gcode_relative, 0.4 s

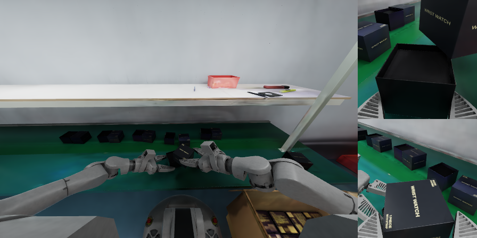R 283 -32 162, 63 59 -51, 70 -71 4, 106. L 328 86 38, 43 -76 -49, -87 -49 0, 97. Base. Camera -117 24 636, 87 0 -50, 0 -100 0

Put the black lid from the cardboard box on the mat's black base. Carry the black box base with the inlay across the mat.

T1 G91 G1 X-1.0 Y47.3 Z0.5 A0.2 B-0.9 C-2.6 S99.3
T2 G91 G1 X-0.5 Y34.2 Z4.7 A-0.3 B-0.5 C5.3 S90.4
